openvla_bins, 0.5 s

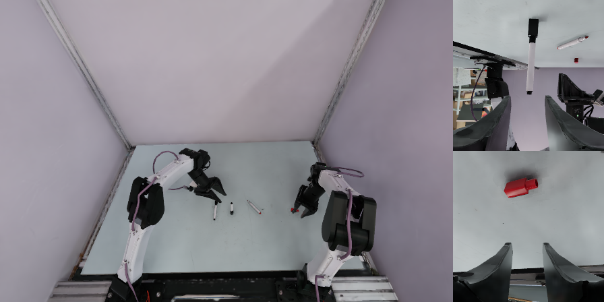R 315 266 832, -14 67 73, 85 46 -26, 34. L -27 203 840, 53 77 35, 49 -61 62, 35. Camera 864, -3 -67 -74

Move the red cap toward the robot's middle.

131 127 126 145 71 83 96 128 127 128 129 128 128 101
